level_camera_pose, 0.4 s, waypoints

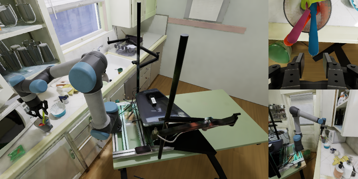R -625 756 613, 13 99 -7, 46 0 89, 29. Camera 954, 0 65 76, 100 0 0
R344689403513599493546500589029

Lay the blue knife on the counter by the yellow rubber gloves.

R344701404512599493546501589029
